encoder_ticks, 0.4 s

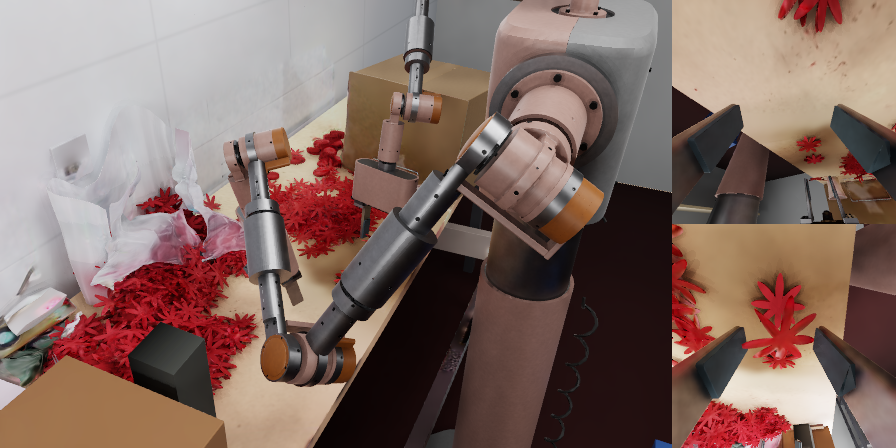R joints 6 102 -32 -97 -95 -48 37, 322 -4 71, 4 17 -98, -97 26 1, 57. L joints -120 -73 131 -113 -53 116 -116, 395 258 97, -16 -21 -97, 82 -57 -1, 78. Camera -67 999 775, 37 -76 -53, -90 -44 0
2113,3214,1688,942,971,1501,2467,57,687,1220,3536,762,1445,3364,729,78

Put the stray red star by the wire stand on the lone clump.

2073,3253,1710,1020,1032,1397,2404,54,687,1220,3536,762,1445,3364,729,78
